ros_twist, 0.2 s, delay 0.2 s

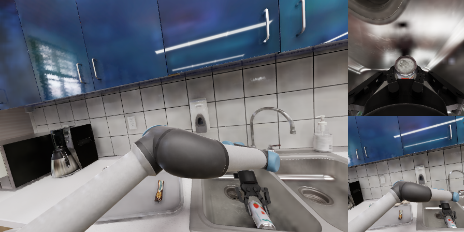R 530 -506 -81, -66 0 -75, 0 -100 0, 54. Camera 47 -309 429, 97 22 -11, 20 -97 -14

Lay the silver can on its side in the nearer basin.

twist: {linear: {x: 0.004, y: 0.000, z: -0.035}, angular: {x: 0.00, y: 0.00, z: 0.00}}
gripper: {position: 0.014}
